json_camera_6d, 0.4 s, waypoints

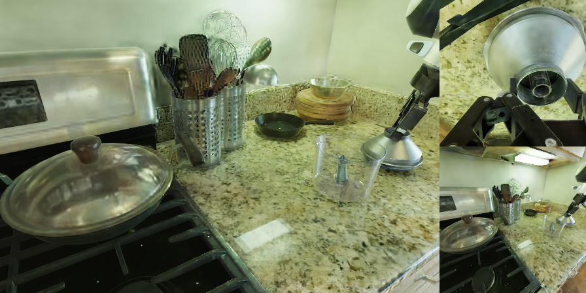R 436 -35 681, -21 79 57, -52 40 -75, 55. Camera 366, -1 -89 -45
{"arm": {"position": [0.436, -0.035, 0.681], "rotation": [0.826, 0.461, -0.325, -0.522, 0.405, -0.751], "gripper": 0.055}}

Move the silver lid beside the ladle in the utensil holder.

{"arm": {"position": [0.430, -0.066, 0.667], "rotation": [0.825, 0.462, -0.327, -0.522, 0.400, -0.753], "gripper": 0.016}}
